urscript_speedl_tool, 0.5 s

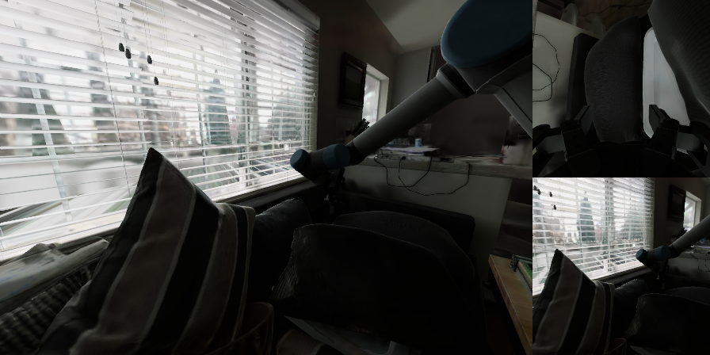R 323 257 766, 73 61 32, -40 75 -52, 64. Camera 826, -1 21 98, 100 3 0

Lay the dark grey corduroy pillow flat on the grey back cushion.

speedl(in_tool([0.135, 0.034, -0.205, 0.12, -0.17, 0.03]), a=5)
rq_move(63)
